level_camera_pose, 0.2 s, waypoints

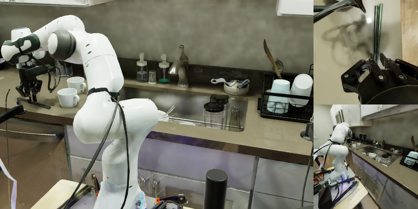R -609 586 1386, 0 100 0, -53 0 -85, 26. Camera 604, 0 40 92, 100 0 0
R348647596500600500447500415026

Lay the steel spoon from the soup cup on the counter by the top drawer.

R348642596500600500447500415028
